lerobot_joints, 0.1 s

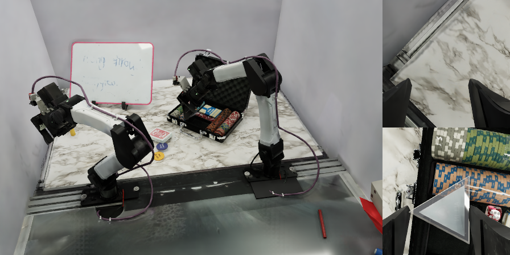R joints 32 105 74 -24 -17 -20, 352 -41 77, 31 54 -78, 84 -54 -4, 62. L joints 46 46 44 -39 1 0, 167 478 169, 52 54 -66, 72 -70 -1, 61. Camera -797 143 928, 77 -13 -63, -17 -99 0
{"right_j1.pos": 32.2, "right_j2.pos": 105.4, "right_j3.pos": 73.8, "right_j4.pos": -24.1, "right_j5.pos": -16.8, "right_j6.pos": -20.5, "right_grip.pos": 72, "left_j1.pos": 45.9, "left_j2.pos": 45.7, "left_j3.pos": 44.0, "left_j4.pos": -38.9, "left_j5.pos": 0.8, "left_j6.pos": 0.1, "left_grip.pos": 71}

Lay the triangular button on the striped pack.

{"right_j1.pos": 25.2, "right_j2.pos": 101.5, "right_j3.pos": 69.2, "right_j4.pos": -19.6, "right_j5.pos": -19.1, "right_j6.pos": -23.4, "right_grip.pos": 65, "left_j1.pos": 45.9, "left_j2.pos": 45.7, "left_j3.pos": 44.0, "left_j4.pos": -38.9, "left_j5.pos": 0.8, "left_j6.pos": 0.1, "left_grip.pos": 72}
